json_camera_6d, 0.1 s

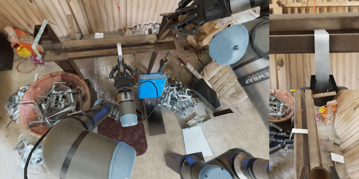R 131 -241 476, -73 -2 69, -3 -100 -6, 31. L -72 -145 687, -14 -95 26, 99 -12 12, 18. Camera 1286, 6 -34 -94
{"right": {"position": [0.131, -0.241, 0.476], "rotation": [-0.687, 0.068, -0.723, -0.033, -0.998, -0.062], "gripper": 0.031}, "left": {"position": [-0.072, -0.145, 0.687], "rotation": [0.080, -0.278, -0.957, 0.986, -0.116, 0.116], "gripper": 0.018}}

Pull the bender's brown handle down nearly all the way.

{"right": {"position": [0.130, -0.243, 0.476], "rotation": [-0.688, 0.062, -0.723, -0.033, -0.998, -0.055], "gripper": 0.031}, "left": {"position": [-0.072, -0.145, 0.687], "rotation": [0.080, -0.278, -0.957, 0.986, -0.116, 0.116], "gripper": 0.000}}
